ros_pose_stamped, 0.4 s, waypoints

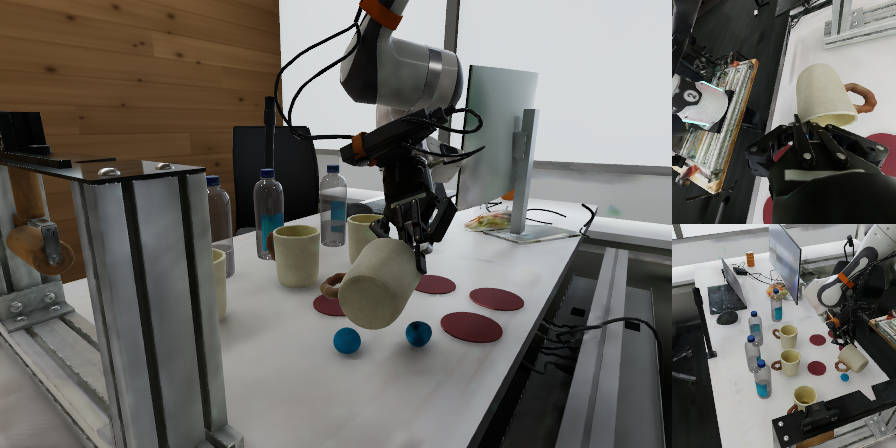R 384 -43 117, -42 58 -69, 90 17 -41, 11. Camera 169 416 303, 59 -77 -25, -79 -61 0
pose: {position: {x: 0.3837, y: -0.0432, z: 0.1174}, orientation: {x: -0.641, y: -0.659, z: -0.067, w: 0.387}}
gripper: {position: 0.0108}

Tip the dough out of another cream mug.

pose: {position: {x: 0.3746, y: -0.1733, z: 0.1509}, orientation: {x: -0.742, y: -0.653, z: 0.097, w: 0.113}}
gripper: {position: 0.0000}
